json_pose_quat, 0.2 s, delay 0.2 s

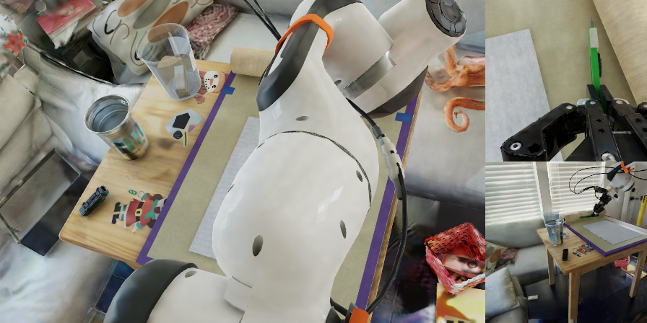R 717 -94 57, 31 55 -78, 87 -49 0, 8. Camera 151 -179 724, 51 26 -82, 13 -97 -22
{"arm": {"position": [0.717, -0.094, 0.057], "rotation": [0.169, -0.815, -0.474, -0.288], "gripper": 0.008}}

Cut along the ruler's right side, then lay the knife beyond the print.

{"arm": {"position": [0.705, -0.095, 0.066], "rotation": [0.147, -0.800, -0.506, -0.287], "gripper": 0.000}}
